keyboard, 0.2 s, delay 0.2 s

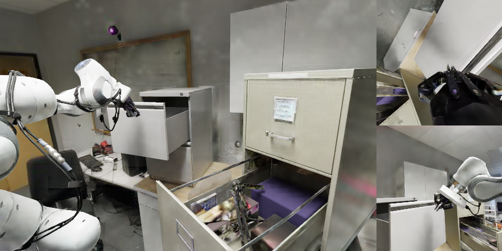R -262 167 934, 31 66 68, -27 -63 73, 10. Camera 768, -1 25 97, 100 4 0

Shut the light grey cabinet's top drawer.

> d4 r1 w8 x1
